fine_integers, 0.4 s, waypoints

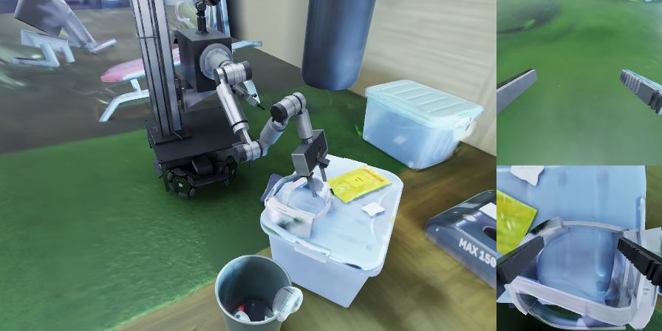R 202 -835 473, 24 -23 -94, -84 -54 -8, 81. L 595 389 217, 75 0 -66, -2 -100 -2, 92. Base. Camera -351 -1460 1104, 34 75 -56, 91 -42 0
20244,-83492,47312,26363,-14609,5005,8117,59512,38893,21738,-28453,375,-12922,9200,0,0,0

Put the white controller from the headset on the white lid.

32972,-78474,47920,27344,-12327,4981,8166,59514,38903,21749,-28450,366,-12918,9200,-2,0,-2
